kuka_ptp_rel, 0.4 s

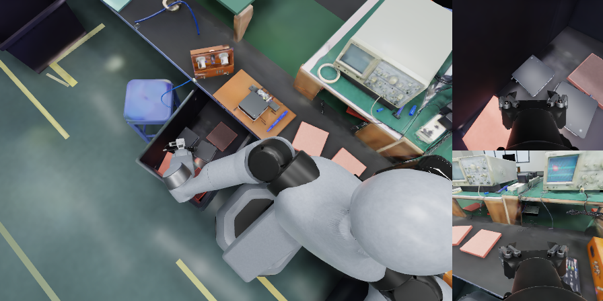R joints -116 72 70 135 24 -32 -38, 303 -322 137, 78 24 -57, 29 -96 -1, 90. L joints 105 -62 -43 -52 -66 2 4, -55 648 -297, 28 37 -88, 79 -61 0, 88. Camera -192 189 1114, 19 19 -96, 69 -72 0

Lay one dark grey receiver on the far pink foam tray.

L: PTP_REL {A1 -8.22, A2 0.65, A3 3.15, A4 12.18, A5 2.55, A6 -3.15, A7 5.02}
L: GRIP(88.5)
